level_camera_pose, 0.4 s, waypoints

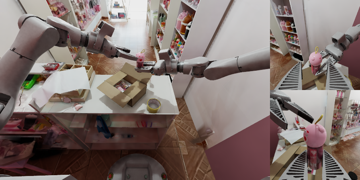R 27 413 579, -85 31 43, 46 0 89, 48. L -18 315 554, 77 50 40, 46 0 -89, 81. Base. Head 0 48. Camera 624, 0 74 67, 100 0 0
R507603395415531543546500589048 L496579389577550540546500411081 B500500500 E500500

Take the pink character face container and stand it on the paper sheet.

R506603395415531543546500589038 L496579388577550540546500411082 B500500501 E500499
